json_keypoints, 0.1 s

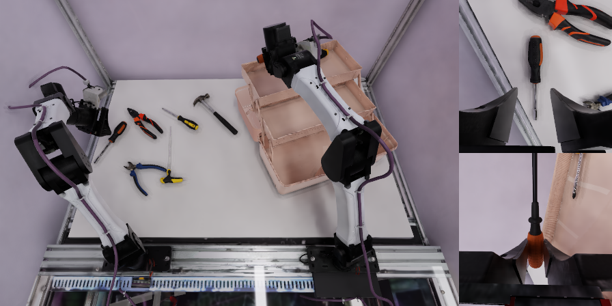R 577 -107 288, 86 -19 -46, -50 -33 -80, 24. L 436 496 89, 54 -24 -81, -40 -92 1, 54. Camera -126 11 858, 51 2 -86, 1 -100 -2
{"right": {"points": [473.1, -83.9, 344.2, 588.0, -99.5, 306.0, 565.8, -113.9, 270.8]}, "left": {"points": [371.4, 524.7, 186.2, 420.8, 461.6, 89.5, 450.6, 529.6, 88.9]}}

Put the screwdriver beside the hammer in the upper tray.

{"right": {"points": [475.8, -82.5, 335.0, 583.4, -101.6, 284.4, 573.0, -108.4, 268.8]}, "left": {"points": [373.1, 522.7, 180.3, 422.6, 460.2, 83.2, 452.3, 528.5, 82.9]}}
